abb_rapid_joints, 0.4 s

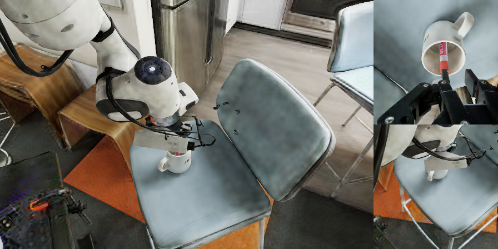R joints -8 31 21 -133 31 176 -73, 541 134 178, 19 25 -95, -77 63 1, 30. Camera 345 -358 783, 31 62 -72, 89 -46 -1
MoveAbsJ [-7.9,30.5,21.3,-133.5,31.1,176.0,-73.4], vmax, fine, tool0;
g_MoveTo 29.7;

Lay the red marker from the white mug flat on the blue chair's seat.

MoveAbsJ [-8.4,35.0,21.9,-130.1,30.7,177.5,-75.6], vmax, fine, tool0;
